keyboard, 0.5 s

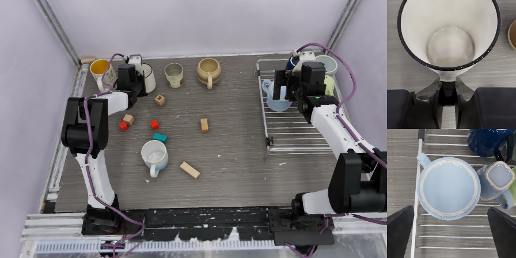R 296 756 586, 0 53 84, 100 -2 1, 89. L -255 879 708, 3 57 82, 100 -2 -3, 13. Camera 942, -4 87 50, 100 5 0

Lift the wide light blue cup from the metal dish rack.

R> d1 L> x13
